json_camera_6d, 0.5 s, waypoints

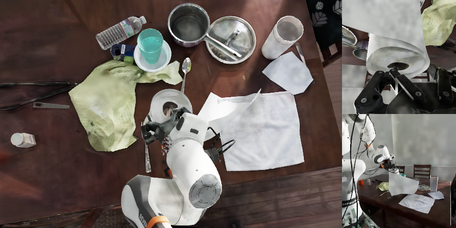R -29 0 919, -27 -44 86, -91 41 -8, 61. Camera 1195, 0 -17 -99
{"arm": {"position": [-0.029, 0.000, 0.919], "rotation": [0.315, 0.799, 0.512, -0.909, 0.409, -0.079], "gripper": 0.061}}

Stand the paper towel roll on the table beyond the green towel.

{"arm": {"position": [-0.030, 0.000, 0.924], "rotation": [0.332, 0.793, 0.510, -0.902, 0.425, -0.075], "gripper": 0.062}}
